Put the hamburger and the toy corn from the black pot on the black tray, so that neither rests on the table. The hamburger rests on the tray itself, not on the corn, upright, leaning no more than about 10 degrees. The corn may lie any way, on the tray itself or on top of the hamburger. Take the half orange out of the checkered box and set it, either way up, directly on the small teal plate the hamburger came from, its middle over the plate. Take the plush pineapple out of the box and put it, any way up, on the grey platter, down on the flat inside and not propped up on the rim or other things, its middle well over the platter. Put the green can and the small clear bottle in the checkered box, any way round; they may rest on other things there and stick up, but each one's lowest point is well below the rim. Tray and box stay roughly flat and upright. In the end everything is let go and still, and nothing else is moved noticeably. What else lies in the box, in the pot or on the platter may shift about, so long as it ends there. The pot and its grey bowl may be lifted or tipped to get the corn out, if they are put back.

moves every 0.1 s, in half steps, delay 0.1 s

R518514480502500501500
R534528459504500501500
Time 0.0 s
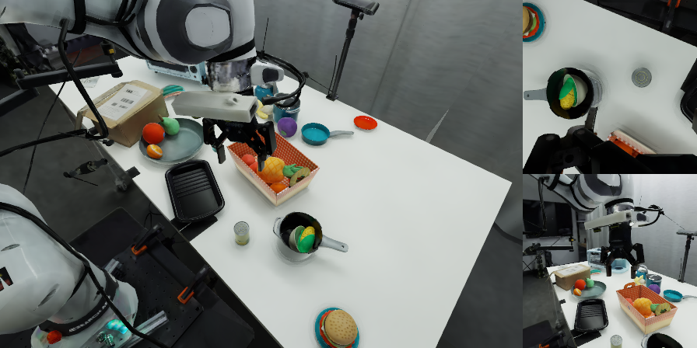C548 R489603347504597474408513536088e402506284

R542534451506500502500
R553540440508498500500
R559544435509498498500
R563546432509498498500
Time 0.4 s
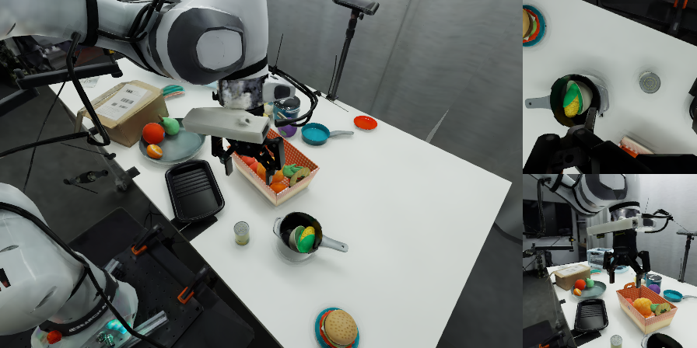C548 R494608341502597477408511538088e403506284

R549536449505496497500
R549536449504496499500
R551538447505496497500
R559542439507496498500
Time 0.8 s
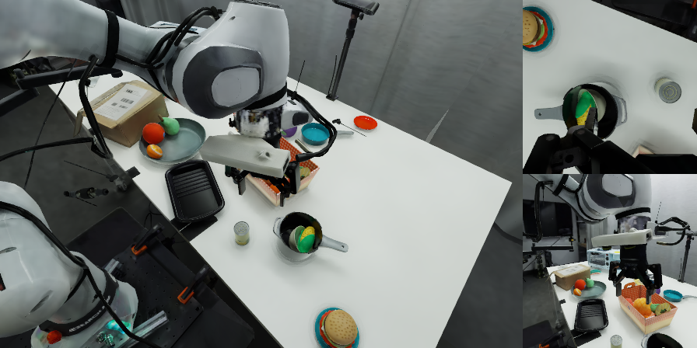C548 R500613333502598480408509538088e405506284

R549534447504496499500
R552536445504496499500
R554538444506496500500
R562544438507498498500
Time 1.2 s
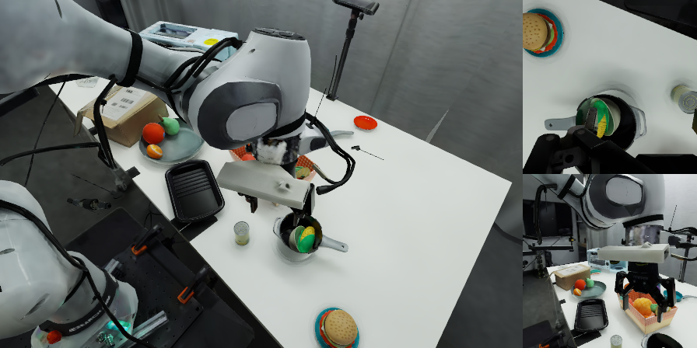C548 R507619324501599484408507538088e408505285

R551536449504498499500
R551538447506498500500
R555538448506498500500
R563540442508498500500
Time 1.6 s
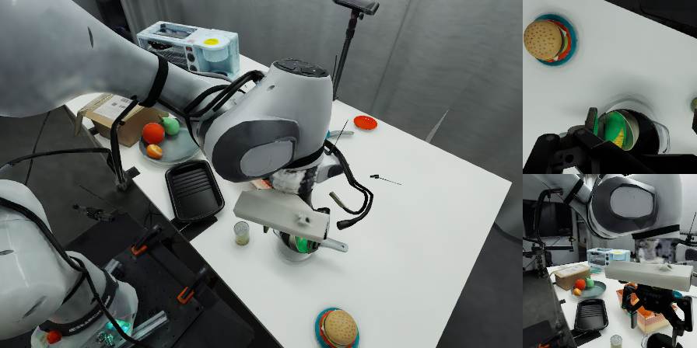C548 R514625316501599486408507538088e413505287

R553532454506498500500
R558532451506498500500
R563534450508498500500
R571538442508498500500
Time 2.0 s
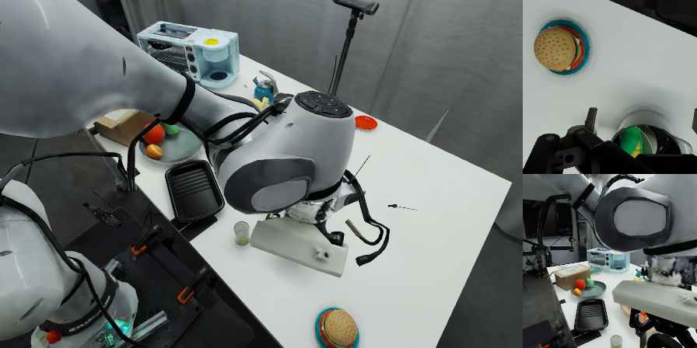C548 R519631308501599490408505539088e419506290

R561532450506500500500
R564534446504500499500
R566536445504498499500
R569538442506498500500
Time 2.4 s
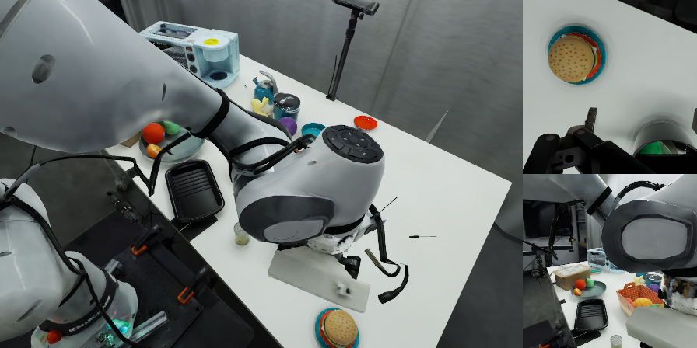C548 R526636301500600494408502539088e426507294

R562532446
R559530449502498499500
R554526458
R551522464502498499500
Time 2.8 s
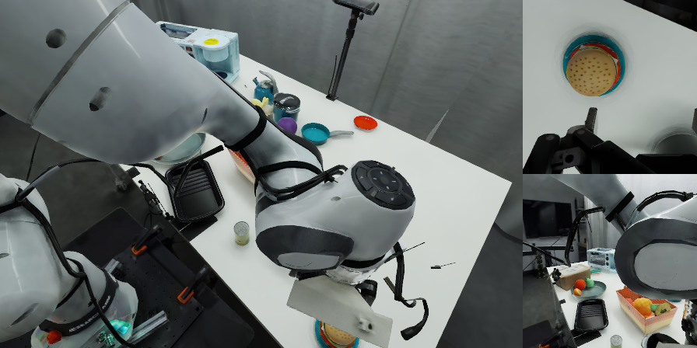C548 R532641294499600497408501539088e434509298

R546518469
R543516472503498497500
R537512477
R534510480
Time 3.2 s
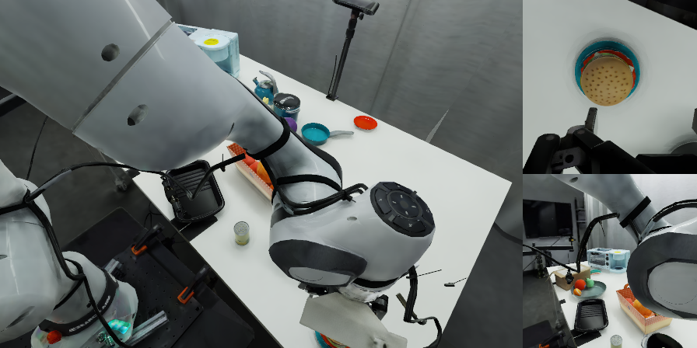C548 R536644290499600498408500539088e439511301

R531508483502498499500
R531506483
R531508485
R526506488
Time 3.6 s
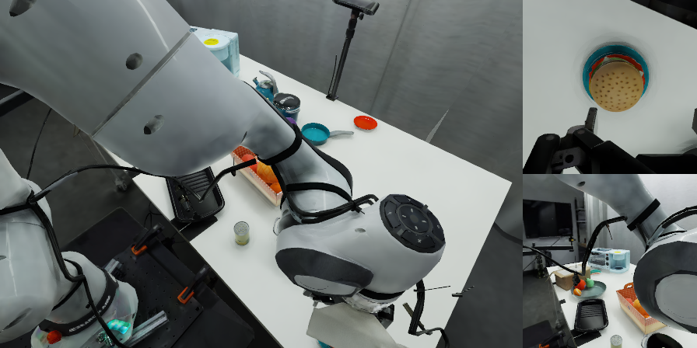C548 R538646287499600498408500539088e442513302

R520502493
R517500498
R516498500
R516496500
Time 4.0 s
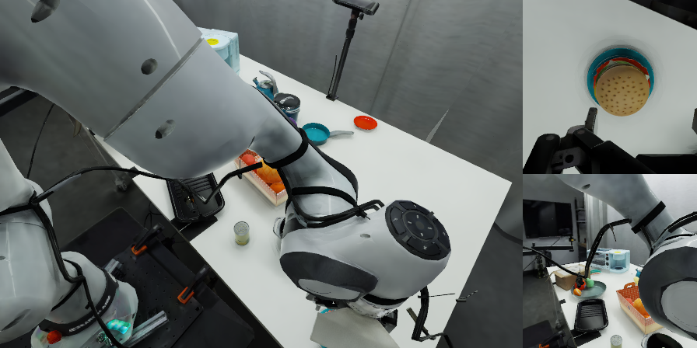C548 R539646286499600498408500539088e444514302

R515496500
R513496499
R508498500
R504500501
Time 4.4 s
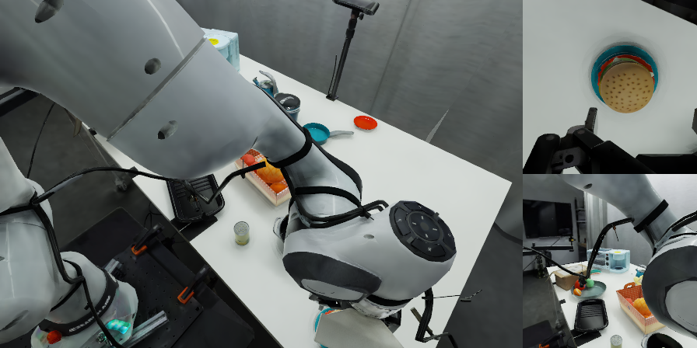C548 R541646286500600499408500539088e444514302

hold
hold
hold
hold
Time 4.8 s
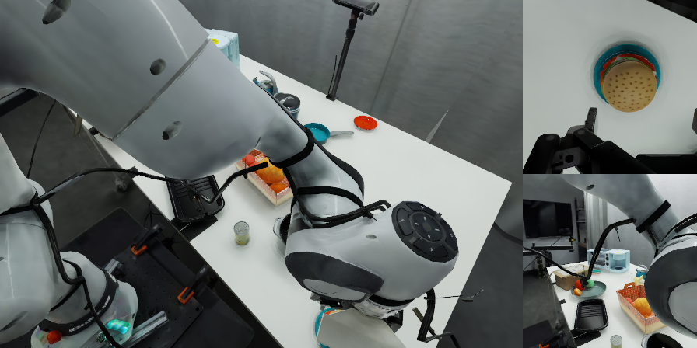C548 R541646286500600499408500539088e445514303

hold
hold
R504510491
R511524482
R511540482
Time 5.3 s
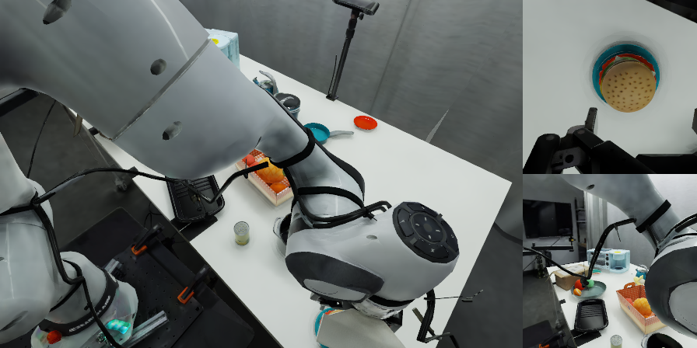C548 R541646286500600499408500539088e445514303

R510554486
R510572492
R511586497
R511584497
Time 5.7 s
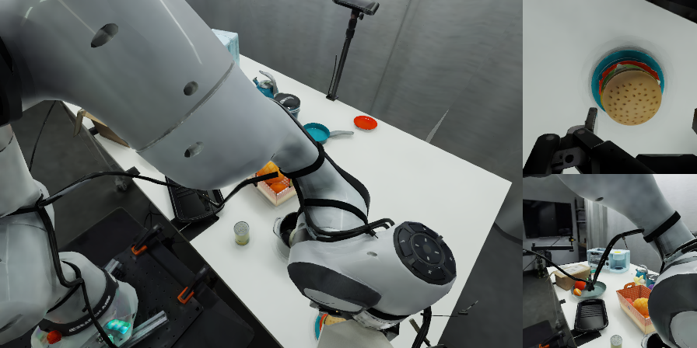C548 R541653284498600501408498539088e450517304

R512576493
R513554491
R513538491
R512518493
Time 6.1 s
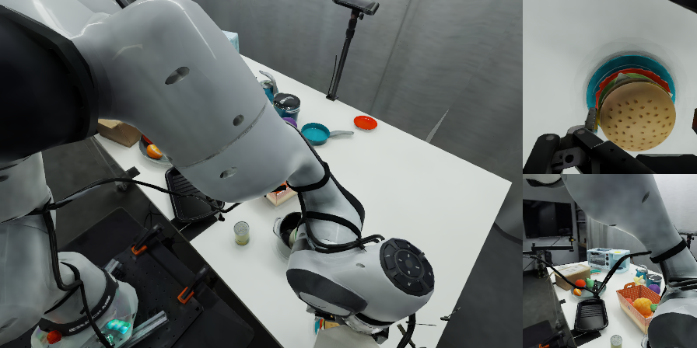C548 R541664285497600500408497539088e456522306

R512508495
R511500497500500494500
R509498496500500494500
R509500496
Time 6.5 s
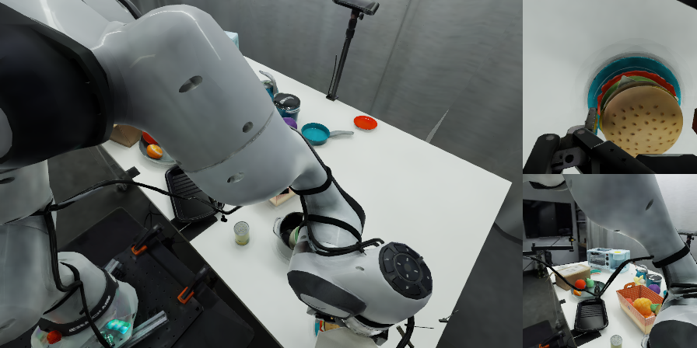C548 R542666284497600500408498539088e458523307

R507500496
R505500497499500496460
R501500498499500498460
R496502499500500500460
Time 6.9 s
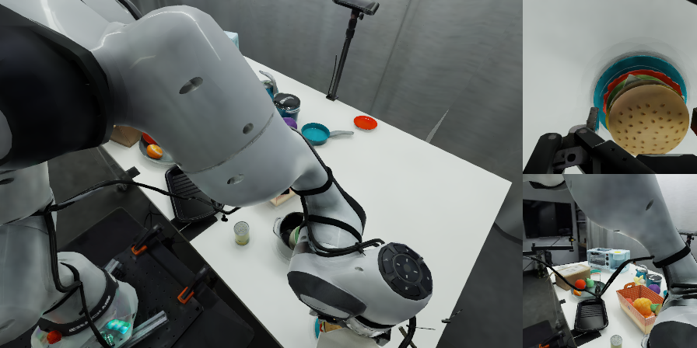C548 R543666284500600500408500539081e458523306

R496502499500500500460
R494504498500500500460
R494504498500500500460
R494504500500500500460
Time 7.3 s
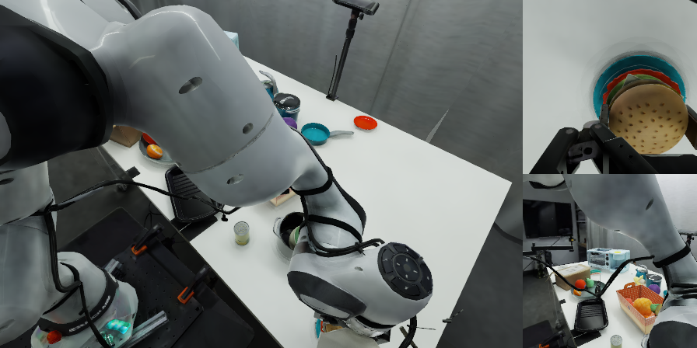C548 R543665284500600500408500539068e458523306

R494504500
R494504498
R494504498
R494504498
R494484498
R494466498
R494440498
R494414498
R491418502
R488434505
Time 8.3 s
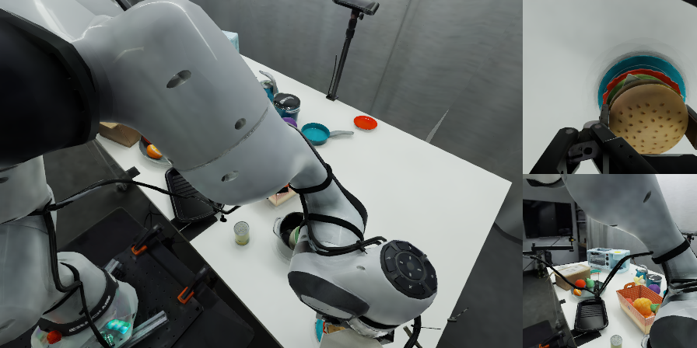C548 R544661283501600500407501538068e456522305

R483456508
R484474506498504506490
R484482504498504506490
R487482503497504505490
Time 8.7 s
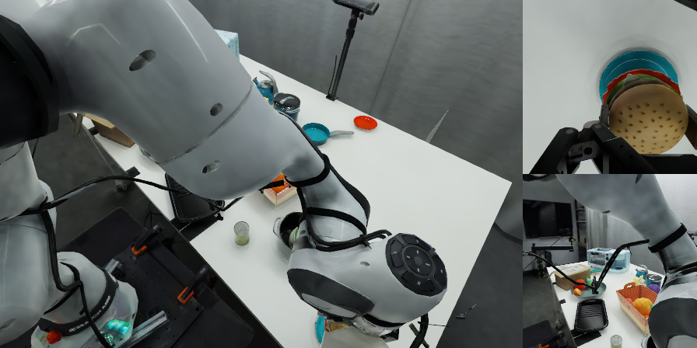C548 R544657283502600501407501538068e452519304

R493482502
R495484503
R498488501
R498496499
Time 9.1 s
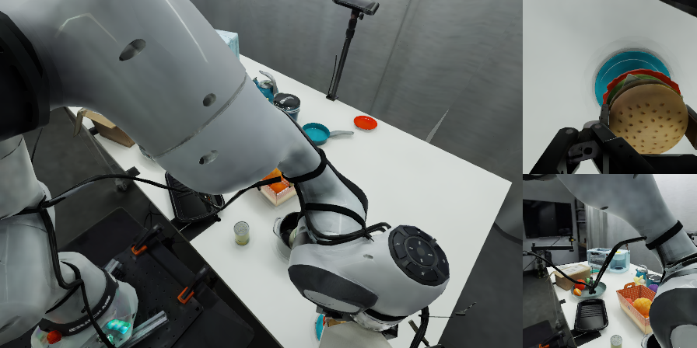C548 R543655284500600499408500539067e451518304

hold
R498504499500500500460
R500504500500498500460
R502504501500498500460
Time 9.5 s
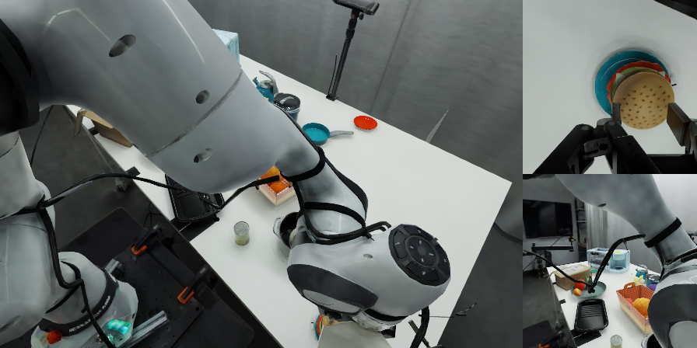C548 R542654284500600500408500539047e450518304

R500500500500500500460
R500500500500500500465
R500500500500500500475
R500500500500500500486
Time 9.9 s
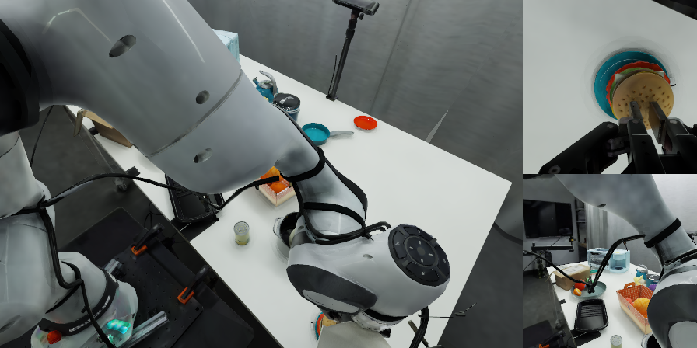C548 R542654284500600500408500539010e450518304

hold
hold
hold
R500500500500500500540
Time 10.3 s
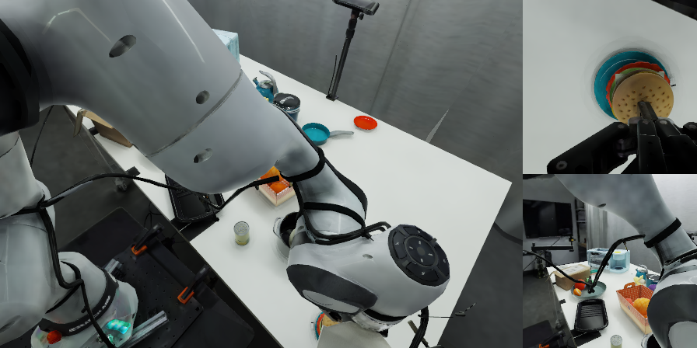C548 R542654284500600500408500539001e450518304

R500500500500500500540
R500500500500500500540
R500500500500500500540
R500500500500500500540
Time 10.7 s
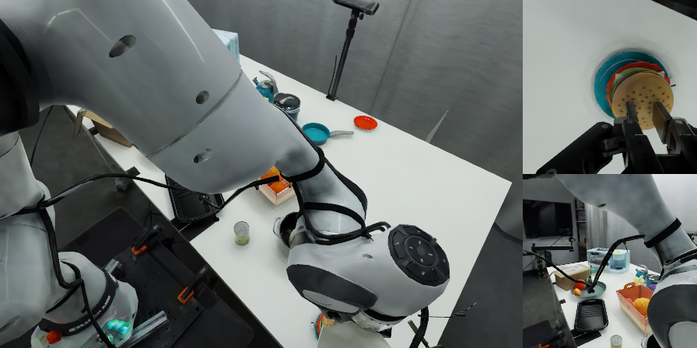C548 R542654284500600500408500539027e450518304

R500500500500500500540
R500500500500500500540
R500500500500500500538
R500500500500500500528
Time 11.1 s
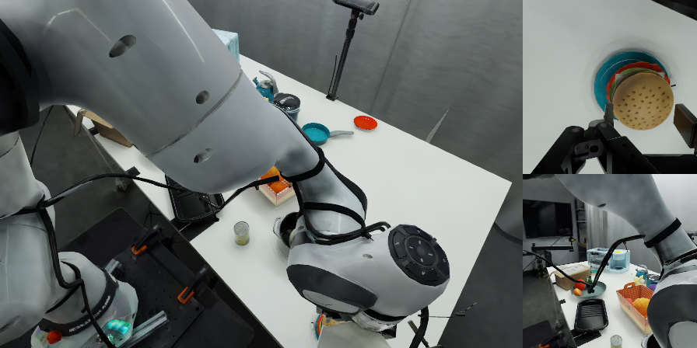C548 R542654284500600500408500539065e450518304

R500500500500500500519
R500500500500500500509
hold
hold
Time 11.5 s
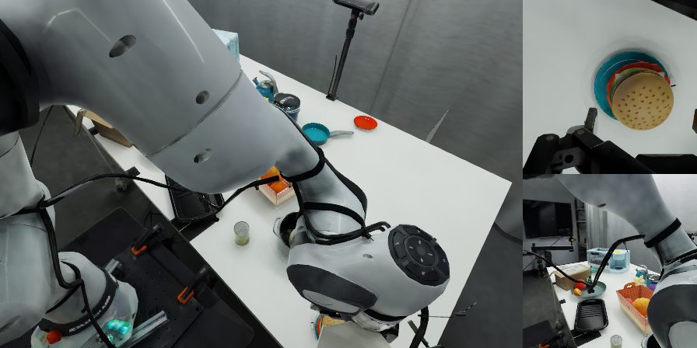C548 R542654284499600500408500539089e451518304

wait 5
R498526501
R495552505
R497564503
R504572499
R509562496
R512552493
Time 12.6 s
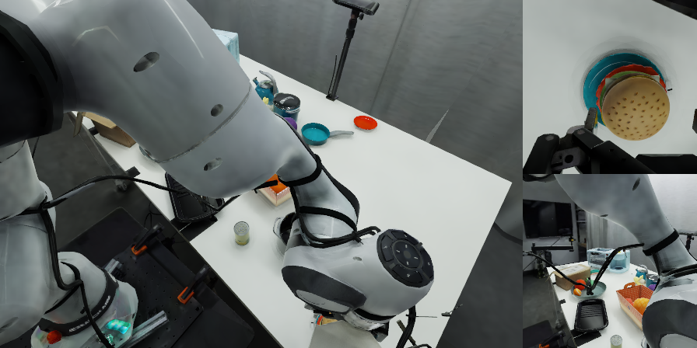C548 R540660285498600499408498540089e453519305

R514534493
R516522494
R518514494502498494500
R518512494502498494500
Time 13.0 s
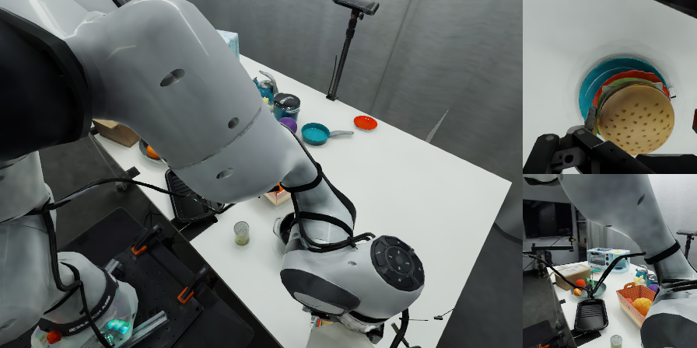C548 R539664285498600499409498540089e455521306

R518512496502498494500
R514512495
R509510496501498498460
R509508498500498500460
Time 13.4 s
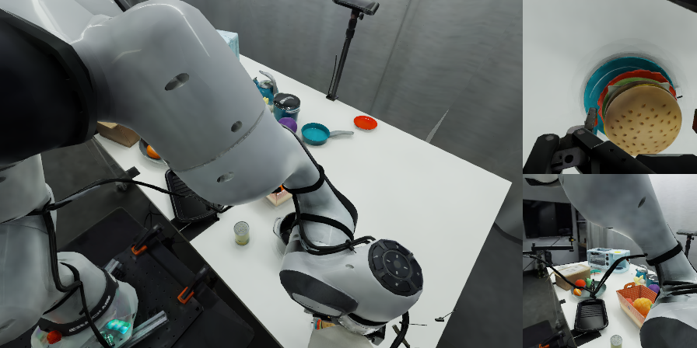C548 R540665284500600500408500540087e456522306

R508502500500498500460
R506500500500500500460
R502500501500500500460
R500500500500500500460
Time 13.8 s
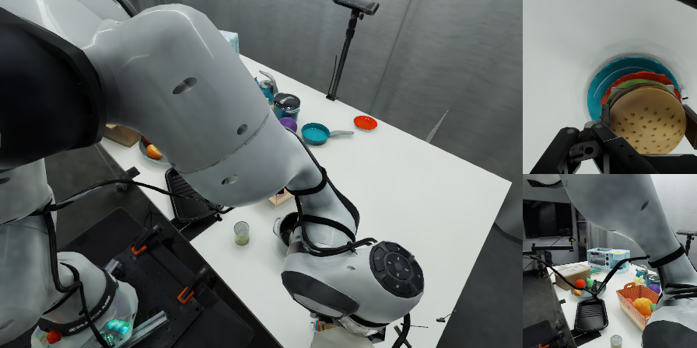C548 R541666284500600500408500539067e457522306

R498500499499500502460
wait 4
R498480501
R498462501
R498436499
R494412498
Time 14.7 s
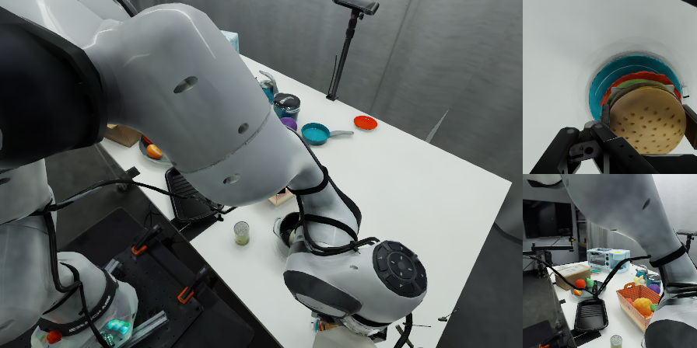C548 R542665284500600500408500538067e457522306

R491422502
R488440507
R483464508
R482480506
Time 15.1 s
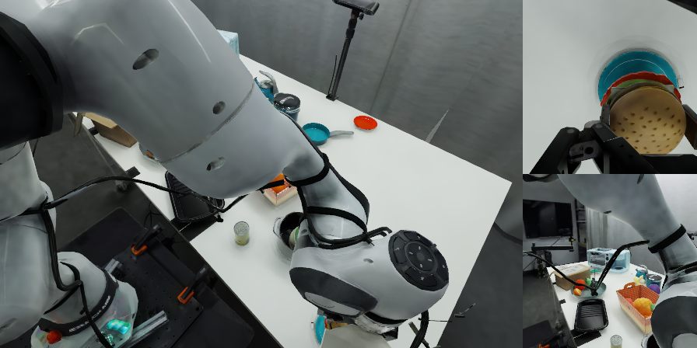C548 R544657284500600500407500538067e453519304

R481488503
R481488503
R482488504
R486490505
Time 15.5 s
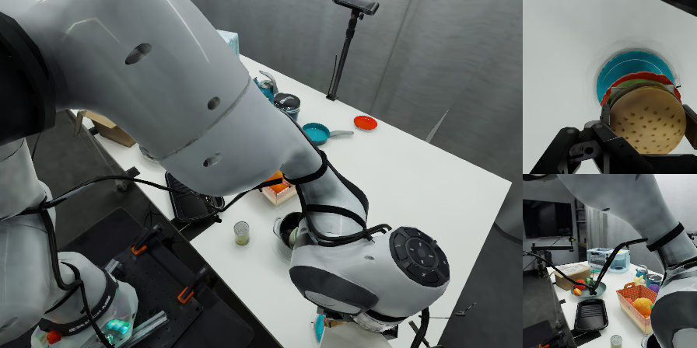C548 R543656284499600499408500539067e452518304

R491492504
R494494500
hold
hold
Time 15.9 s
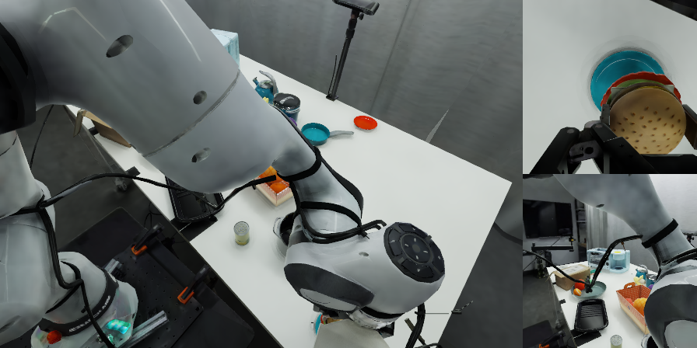C548 R541654284500600499408500539067e450517304

hold
R504504499
R504504499
R504504499
R504504499
R504504499
R504504499
R504504499
R482494520500494500490
R463486540500490500490
R455482546501488498490
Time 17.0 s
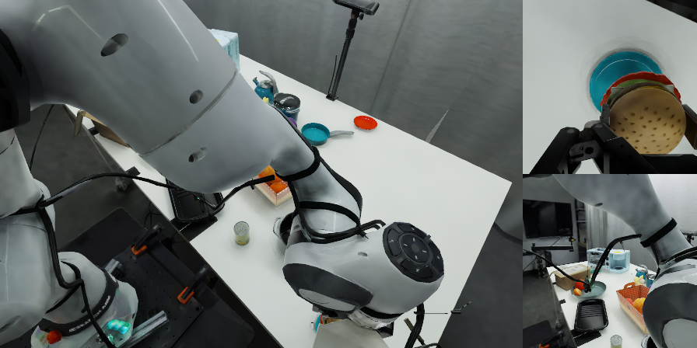C548 R540654285499600499408500538066e449517304

R439472558502486499490
R432466563503486497490
R423460565503484495490
R439466550503490495490
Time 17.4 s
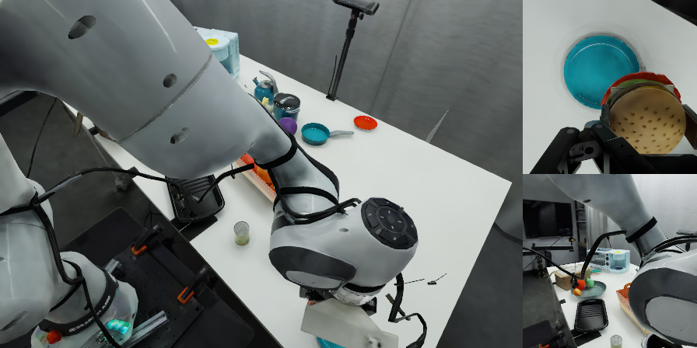C548 R534653293497600498405498531066e444514303

R437468552504490493490
R434468553503488495490
R428468562503486495490
R443474551505490495490
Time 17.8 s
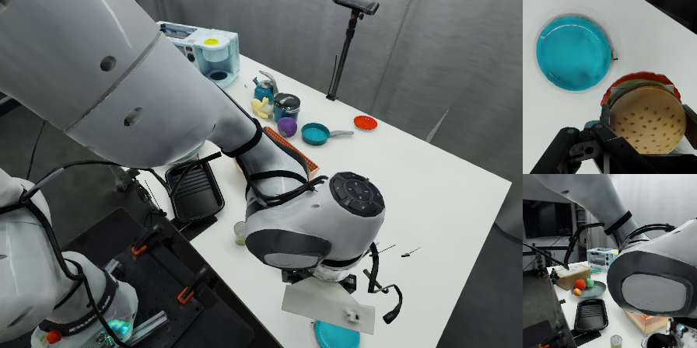C548 R525649300497600497403498524066e435510300

R440472556505488495490
R437472558505488495490
R427470566503486495490
R441476553505490495490
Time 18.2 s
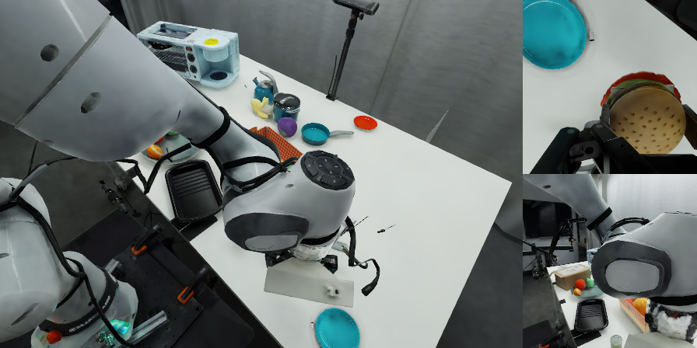C548 R517647307498600498401498517066e427507296

R438474556505488495490
R434474555505488497490
R425472563503484497490
R439476550503488497490
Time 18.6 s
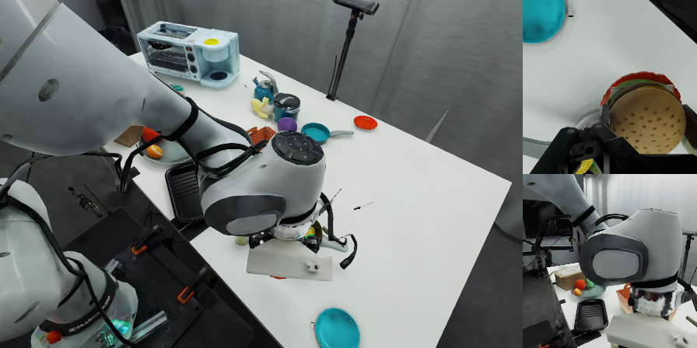C548 R509644315499600498401499510066e420506292

R436476554505488497490
R432476554504488499490
R424476561502486499490
R440480548502490499490
